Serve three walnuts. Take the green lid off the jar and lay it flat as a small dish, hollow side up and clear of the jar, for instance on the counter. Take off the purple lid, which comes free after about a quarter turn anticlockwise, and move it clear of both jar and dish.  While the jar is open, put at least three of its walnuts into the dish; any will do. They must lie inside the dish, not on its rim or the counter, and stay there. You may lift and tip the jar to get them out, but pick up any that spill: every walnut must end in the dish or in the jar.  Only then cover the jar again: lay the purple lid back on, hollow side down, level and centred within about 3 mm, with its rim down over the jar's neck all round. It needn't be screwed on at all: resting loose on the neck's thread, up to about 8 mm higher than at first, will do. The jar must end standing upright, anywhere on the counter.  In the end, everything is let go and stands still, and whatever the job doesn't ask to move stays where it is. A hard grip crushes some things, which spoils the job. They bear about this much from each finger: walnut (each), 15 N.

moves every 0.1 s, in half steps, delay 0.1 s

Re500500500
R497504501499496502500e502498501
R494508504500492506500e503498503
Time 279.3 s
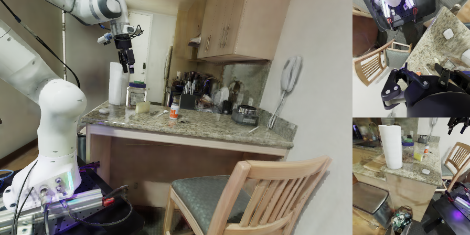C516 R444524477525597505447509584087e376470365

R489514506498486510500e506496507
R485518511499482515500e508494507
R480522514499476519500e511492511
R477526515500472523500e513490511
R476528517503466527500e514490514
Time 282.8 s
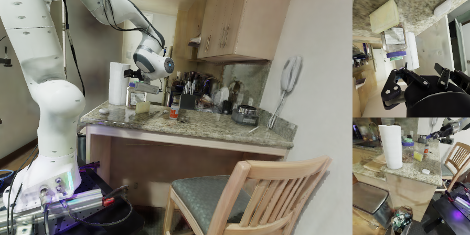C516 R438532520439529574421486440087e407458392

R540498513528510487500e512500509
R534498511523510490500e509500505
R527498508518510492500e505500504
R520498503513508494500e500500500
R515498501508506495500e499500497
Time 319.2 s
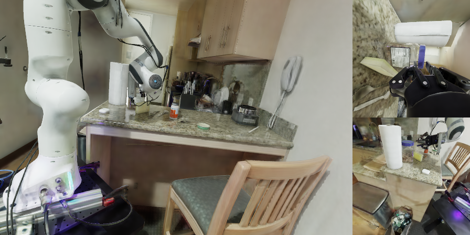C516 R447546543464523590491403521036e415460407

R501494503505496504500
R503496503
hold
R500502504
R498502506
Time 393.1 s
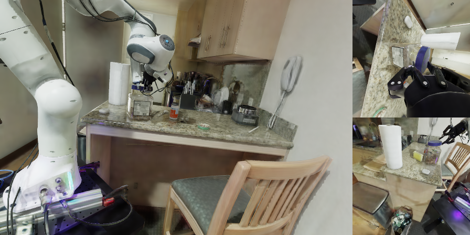C516 R461540495469564570474423558045e391461378

hold
hold
hold
hold
hold
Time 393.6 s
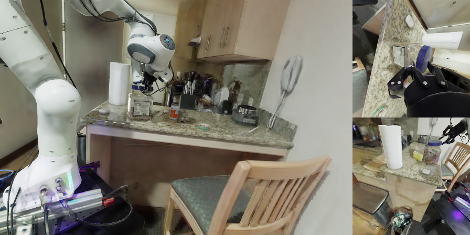C516 R461540495469565570474424559045e391461379

R496498499
R496498499
R496498499
hold
hold
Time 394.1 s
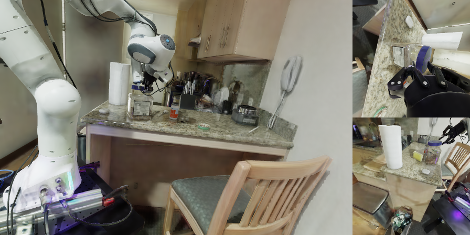C516 R461540495468565570474424559045e392461379

hold
hold
hold
hold
hold
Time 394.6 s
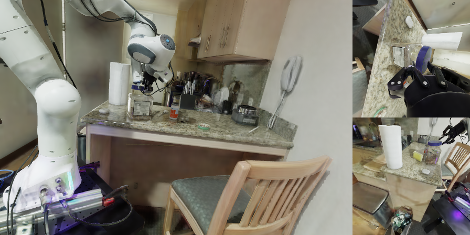C516 R461540495468565570474424559045e392461379

hold
hold
hold
hold
hold
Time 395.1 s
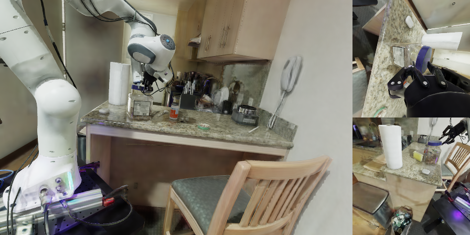C516 R461540495468565570474424559045e392461379

hold
hold
hold
hold
hold
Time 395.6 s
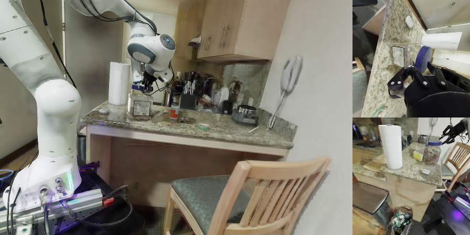C516 R461540495468564570474423559045e391461379

hold
hold
hold
hold
hold
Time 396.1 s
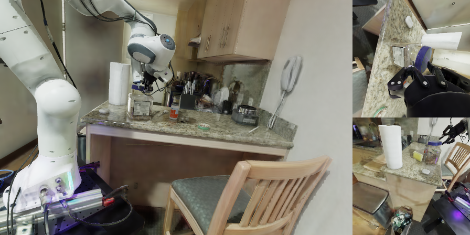C516 R461540495468564570474423559045e391461379

hold
hold
hold
hold
hold
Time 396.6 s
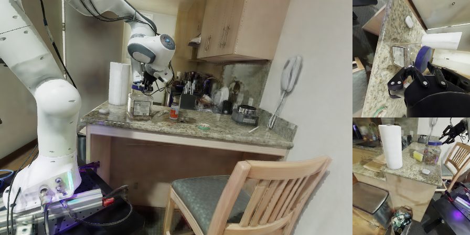C516 R461540495468564570474423559045e391461379

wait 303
R499500502
R499500504
R498500506
R497498507
R497496507
R499492508
R500488506
R500486506
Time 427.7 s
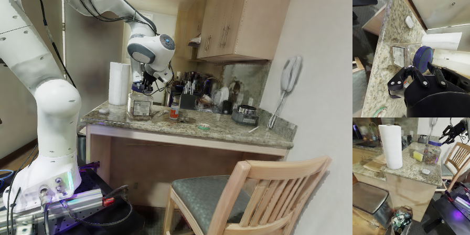C516 R461540495468564570473423559046e391461379

R498488506
R498492506
R498494499
R500496496
R502498490
R502500484
R502500484
R502500484
R502502484
R502502484
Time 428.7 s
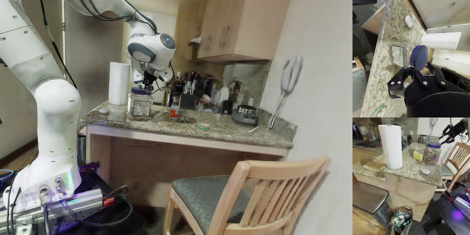C516 R461539496469564570473423558046e391461379

R501500485
R498500489
R496500494
R495498496
R496498499
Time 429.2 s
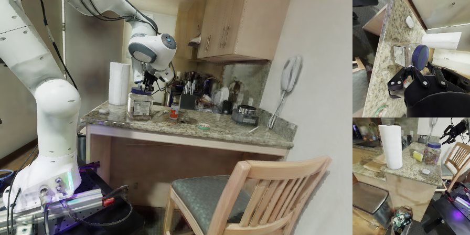C516 R462539494468564570474423559046e391461379

hold
hold
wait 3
R506494490504500501500
R511488478509500504500
R520480459513500505500
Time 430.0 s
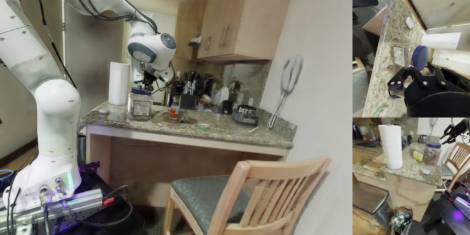C516 R462539493468564570475423558046e390462378

R525476447515498506500
R522478453514498503500
R518484458513498501500
R515488467511496498500
R512492470510496497500
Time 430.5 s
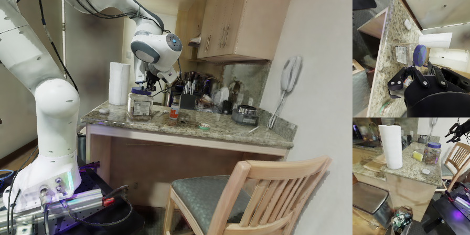C516 R465535484466557575479418553046e390462376

R512494475509496499500
R511496476509498499500
R509496482507498498500
R508498484510498497500
R508496484510496497500
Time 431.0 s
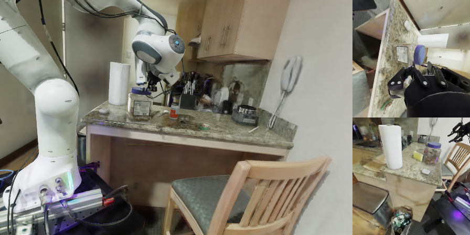C516 R467534480465554576480416550046e389462375

R509496482511496498500
R510498485511498500500
R510500491509498499500
R508500497507498498500
R506500502505498498500
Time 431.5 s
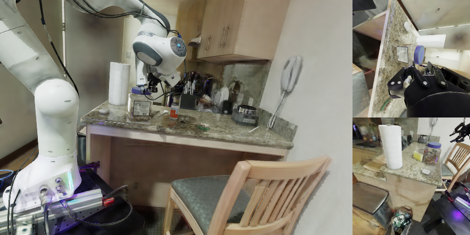C516 R468533478464551578481414548046e389462374

R505502504506498496500
R505502504506498496500
R505502504
R507500505
R507500505
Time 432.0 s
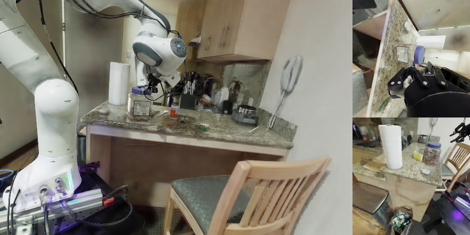C516 R468533477464551578478414546046e390462374

R505500504
R503500503
hold
hold
hold
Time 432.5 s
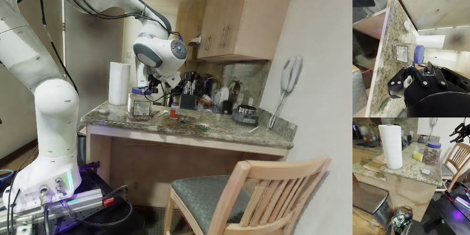C516 R468534478464550579479413545046e390462375

hold
hold
hold
hold
hold
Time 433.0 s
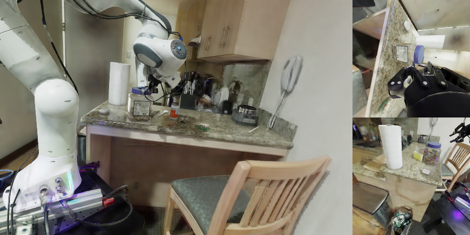C516 R468534478464550579479413545046e390462375

hold
hold
hold
hold
hold
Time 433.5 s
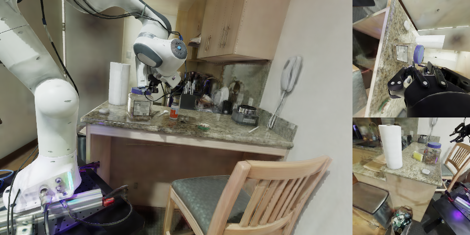C516 R468533478464549579479413545046e390462375

done
